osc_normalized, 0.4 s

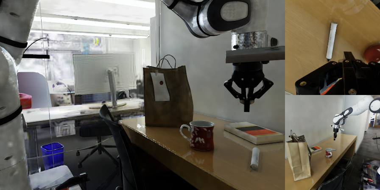R 622 -219 184, 11 4 -99, -48 87 -2, 4. Camera 34 -491 297, 58 80 -12, 81 -59 -3

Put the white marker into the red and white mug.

[0.066, -0.061, -0.326, 0.123, -0.236, -0.080, -0.09]
